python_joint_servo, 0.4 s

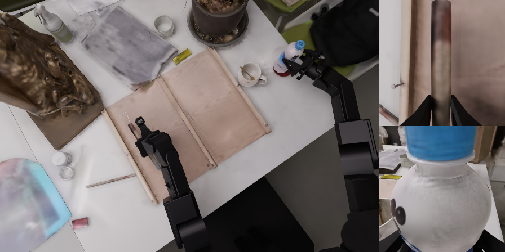R joints -23 41 -12 -51 -29 45 6, 537 -530 134, 96 21 -17, 21 -98 -2, 56. L joints 40 6 -15 57 -19 12 -82, 596 138 57, 36 34 -87, -1 -93 -37, 21. Camera 393 55 1065, 15 -11 -98, -58 -81 0
right.servo_j([-0.394, 0.711, -0.204, -0.882, -0.507, 0.792, 0.105])
right.gripper.move(0.056)
left.servo_j([0.697, 0.103, -0.262, 0.997, -0.327, 0.210, -1.434])
left.gripper.move(0.021)

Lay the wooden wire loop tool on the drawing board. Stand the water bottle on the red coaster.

right.servo_j([-0.434, 0.732, -0.147, -0.733, -0.416, 0.821, -0.024])
right.gripper.move(0.045)
left.servo_j([0.684, 0.118, -0.279, 0.935, -0.353, 0.253, -1.388])
left.gripper.move(0.000)
